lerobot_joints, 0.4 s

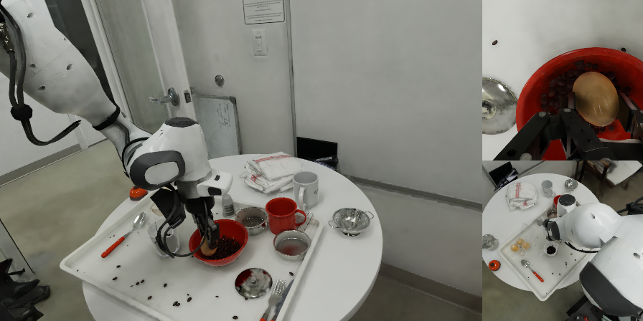R joints 15 43 -18 -115 31 154 -3, 576 -58 71, 0 0 -100, 41 91 0, 41. Camera 154 -534 620, 70 54 -46, 55 -82 -13
{"j1.pos": 14.6, "j2.pos": 42.8, "j3.pos": -18.5, "j4.pos": -115.3, "j5.pos": 30.9, "j6.pos": 154.5, "j7.pos": -2.8, "grip.pos": 48}

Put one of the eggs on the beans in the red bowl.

{"j1.pos": 17.9, "j2.pos": 37.5, "j3.pos": -21.7, "j4.pos": -117.3, "j5.pos": 28.4, "j6.pos": 150.8, "j7.pos": -0.2, "grip.pos": 63}
